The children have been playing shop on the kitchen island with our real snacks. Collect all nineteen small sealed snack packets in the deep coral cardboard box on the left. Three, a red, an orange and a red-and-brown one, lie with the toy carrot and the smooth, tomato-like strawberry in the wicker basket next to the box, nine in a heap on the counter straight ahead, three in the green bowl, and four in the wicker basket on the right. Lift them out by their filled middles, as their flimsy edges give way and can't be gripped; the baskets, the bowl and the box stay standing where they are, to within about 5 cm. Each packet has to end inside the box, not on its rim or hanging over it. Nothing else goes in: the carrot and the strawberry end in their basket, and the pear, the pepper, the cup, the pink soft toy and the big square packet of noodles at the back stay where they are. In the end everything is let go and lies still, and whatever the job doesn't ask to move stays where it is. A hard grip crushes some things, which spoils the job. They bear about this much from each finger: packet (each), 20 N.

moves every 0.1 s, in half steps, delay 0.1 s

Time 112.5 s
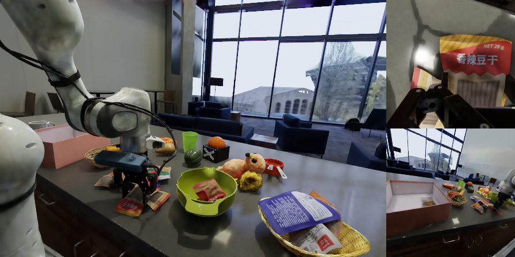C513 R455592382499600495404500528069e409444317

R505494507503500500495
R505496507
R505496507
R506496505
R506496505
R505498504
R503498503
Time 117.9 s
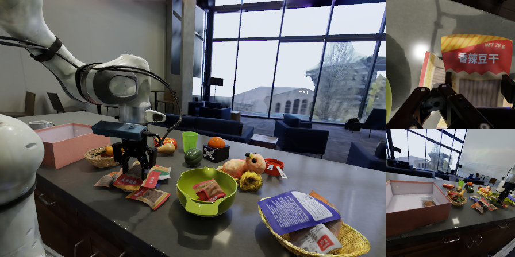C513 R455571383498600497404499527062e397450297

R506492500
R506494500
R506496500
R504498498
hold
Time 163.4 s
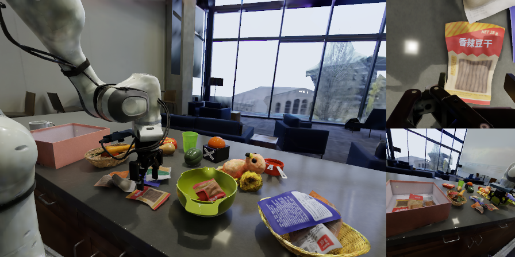C513 R463582391500600501539499592076e406444318

R492524509499504502500
R492526509
R492526509499504502500
R492526509
R492526509499504502500
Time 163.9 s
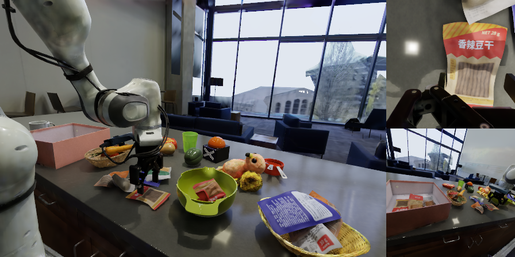C513 R463586392501600500541499591076e408444322

R491526508
R492526506499504502500
R492524506
R494524508
R494524508
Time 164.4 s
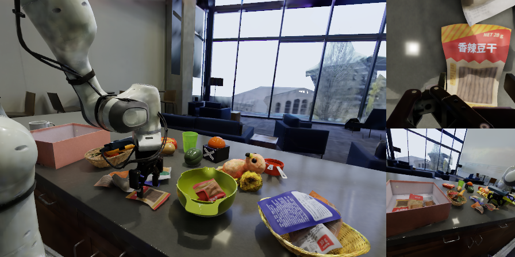C513 R463589392501600500543500590076e411444325

R494524508
R494526508
R492522506
R492516506
R492512506
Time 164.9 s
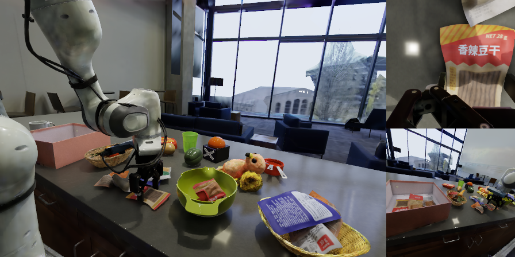C513 R463592392501600500543500590076e413444328

R494508508
R494506508
R495504506
R496502505
R499500504
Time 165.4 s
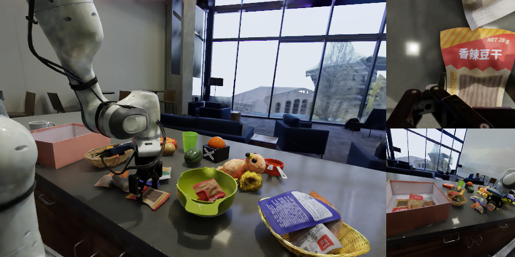C513 R462593392500600500543500590076e413444330

R502500504
R503500503
R503498503
R503498503
hold
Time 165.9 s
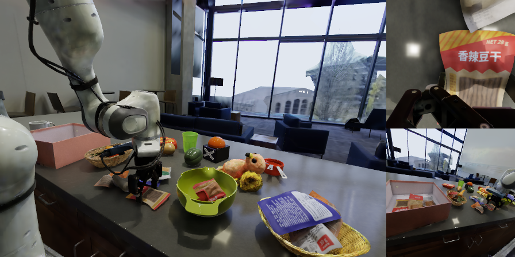C513 R462593393500600500544500590076e414444330

hold
hold
hold
R500500497500500500488
R500500497500500500488
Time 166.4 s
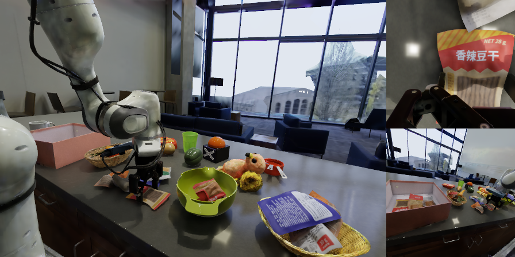C513 R462593393500600500544500590074e414444330

R500500497500500500490
hold
hold
hold
R498500499500500500506
R498500499500500500506
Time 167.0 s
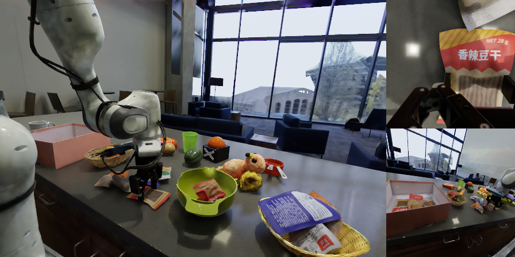C513 R462593393500600500544500590064e414444330

R498500499500500500506
hold
R498500499500500500493
R498500499500500500493
R498500499500500500495
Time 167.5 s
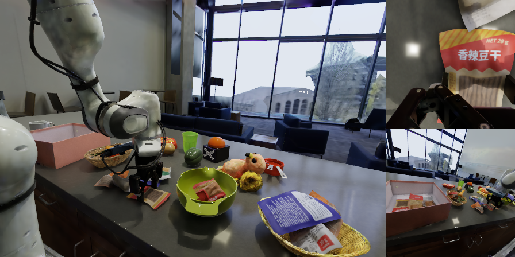C513 R462593393500600500544500590063e414444330

hold
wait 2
R498500499500500500506
R498500499500500500506
R498500499500500500505
hold
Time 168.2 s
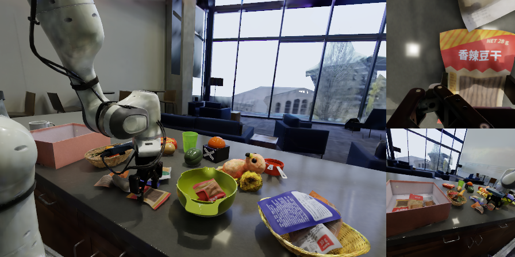C513 R462593393500600500544500590070e414444330

R500500500500500500493
R500500500500500500493
R500500500500500500494
hold
hold
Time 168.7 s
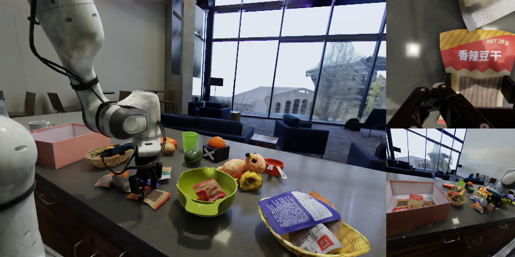C513 R462593393500600500544500590063e414444330

hold
R500500500500500500506
R500500500500500500506
R500500500500500500505
hold
R500500500500500500493
R500500500500500500493
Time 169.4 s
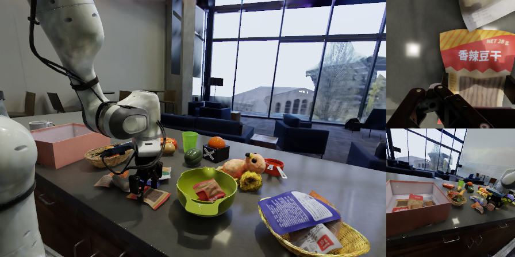C513 R462593393500600500544500590068e414444330

R500500500500500500495
hold
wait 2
R500500500500500500506
R500500500500500500506
R500500500500500500505
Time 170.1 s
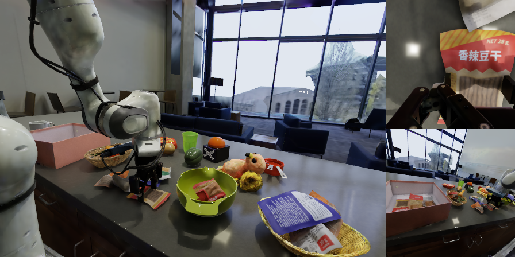C513 R462593393500600500544500590069e414444330

hold
R500500500500500500493
R500500500500500500493
R500500500500500500495
hold
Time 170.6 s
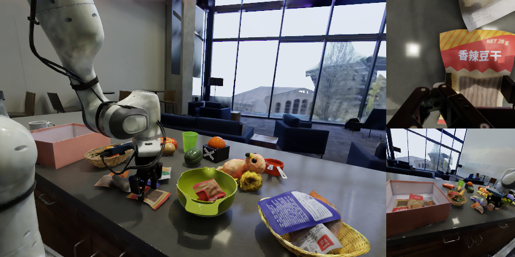C513 R462593393500600500544500590062e414444330

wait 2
R500500500500500500506
R500500500500500500506
R500500500500500500505
hold
R500500500500500500493
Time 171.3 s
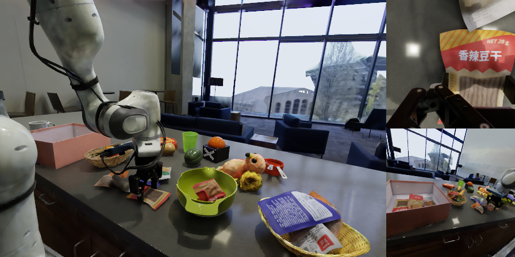C513 R462593393500600500544500590068e414444330

R500500500500500500493
R500500500500500500495
hold
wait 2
R500500500500500500506
R500500500500500500506
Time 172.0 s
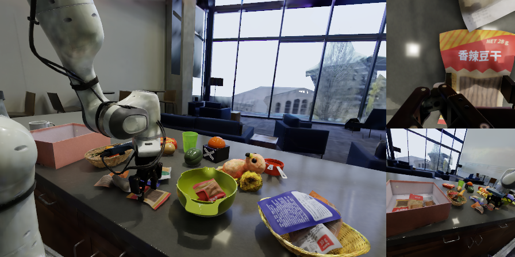C513 R462593393500600500544500590063e414444330

R500500500500500500505
hold
R500500500500500500493
R500500500500500500493
R500500500500500500494
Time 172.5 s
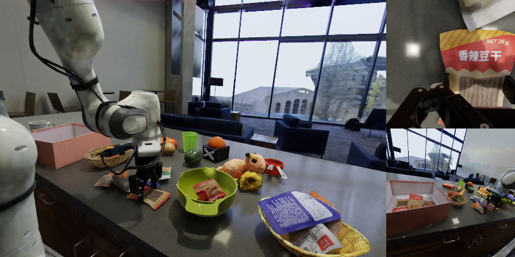C513 R462593393500600500544500590062e413444330

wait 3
R500480500
R500462500
R500430500
R503404503
R505380504
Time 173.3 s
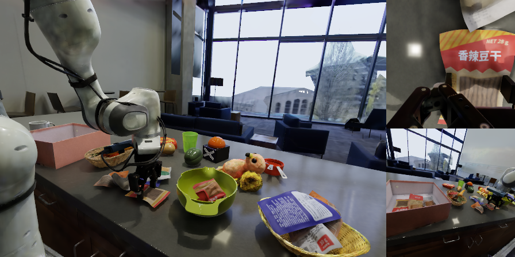C513 R462589392499600499544501590062e410444325

R505368504
R504398501
R503434500
R503466497
R503486497
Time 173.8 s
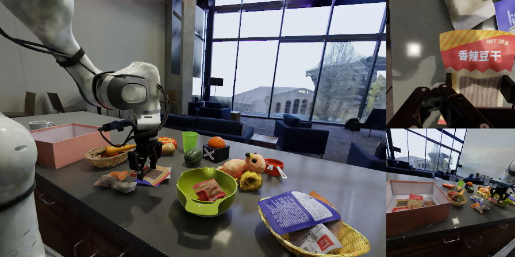C513 R462573393500600501544499590062e401445313

R503494497
R504496498
R503494500
R504494501
R503494503
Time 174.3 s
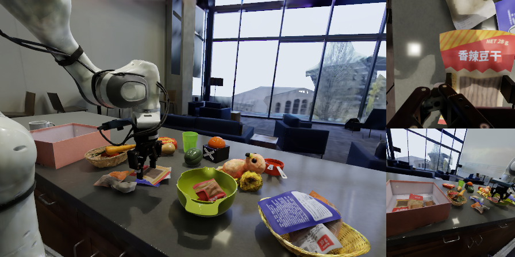C513 R462573392500600500544500590062e400445312

R503494503
R503496503
hold
hold
hold
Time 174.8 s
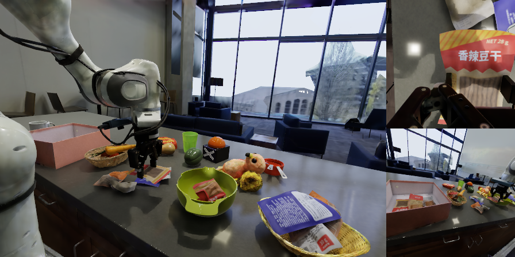C513 R462572393500600500544500590062e400445312

hold
R480488512500494500500
R461474525500486503500
R441460539502478504500
R426452550505474504500
R420450555506474505500
R417450556505474507500
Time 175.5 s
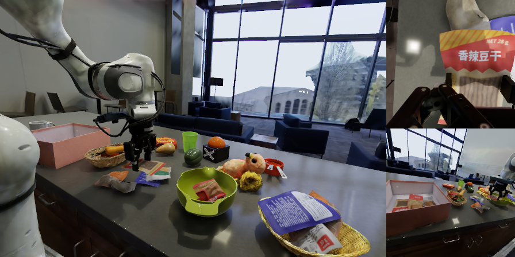C513 R454566398500600499533501594062e398446309

R415450554505472507500
R417452556505472507500
R436464543505478507500
R433468543505478507500
R430470546504478508500
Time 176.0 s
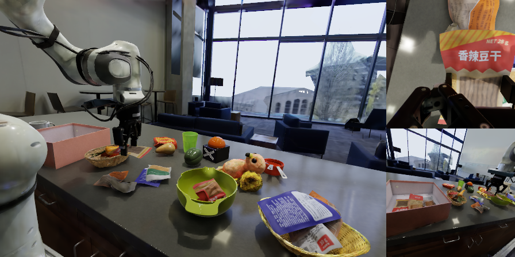C513 R442558407498600501519499598062e397447305

R419468553504474508500
R434476544502480507500
R429482547502478507500
R426488550502478507500
R417490558504474508500
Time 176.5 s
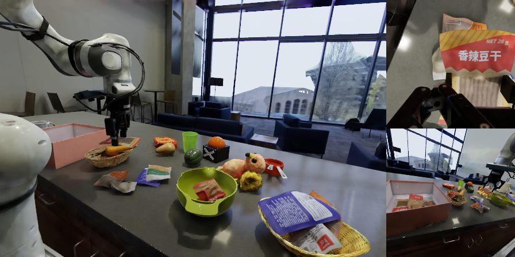C513 R430552414497600502505498600062e398447304

R430496549501480508500
R428500552501480508500
R424504556501478508500
R415506564502474510500
R430508556502480507500
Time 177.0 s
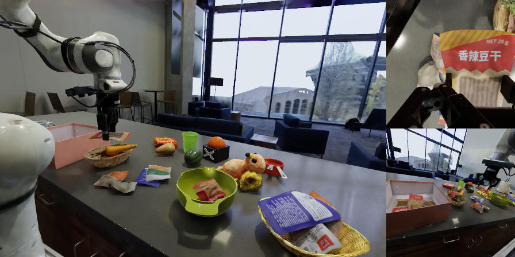C513 R418550421495600503491497600062e400446308

R428510557502480507500
R426512563504478508500
R415512570505474509500
R431512560505480507500
R429512563505480507500
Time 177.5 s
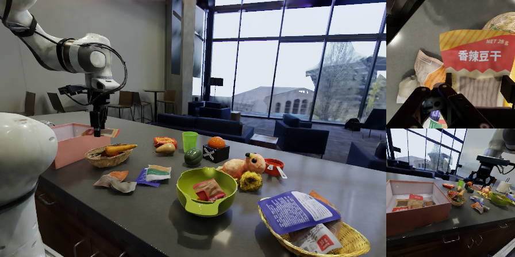C513 R405550429493600502477496597062e402445314

R426512566505478507500
R416512573506476508500
R429512560505482507500
R426514563504480508500
R422514565505478509500
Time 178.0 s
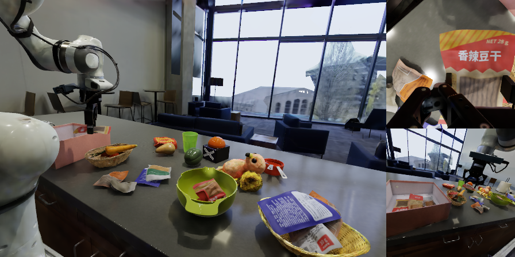C513 R393550437491600503465494593062e403444323

R414514571506476508500
R429514560506482508500
R425514562505480507500
R423514564505478507500
R414514571506476508500
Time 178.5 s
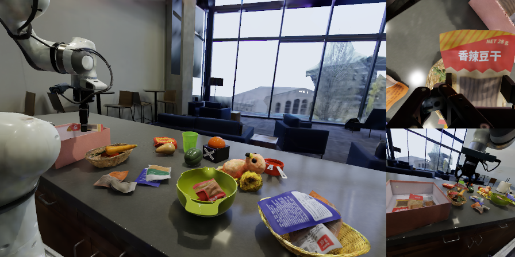C513 R381550446489599504452491588062e404444331

R430514562505480507500
R429516563505480507500
R426516566506478505500
R417516571507476504500
R432518563506480502500
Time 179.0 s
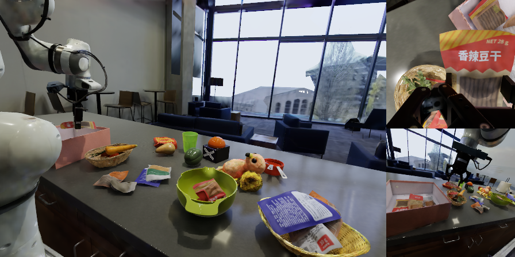C513 R368549454485599505441487580062e404445341

R430520564506480502500
R428520567506478502500
R420518574509474502500
R435518563507480501500
R430520564507480501500
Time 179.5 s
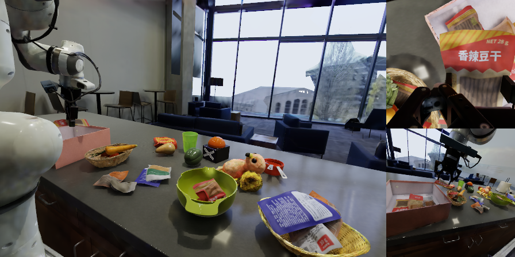C513 R355549462483598505432484571062e403448351

R426520566507478501500
R418520572509474502500
R430520562506480502500
R429522563506478502500
R426522566506478502500
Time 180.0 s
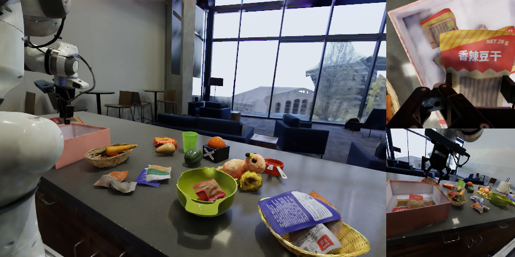C513 R344549471481598507423481561062e401452360

R415522570507474501500
R428522557504480501500
R426530558503478500500
R426536560503476500500
R419540565506474500500
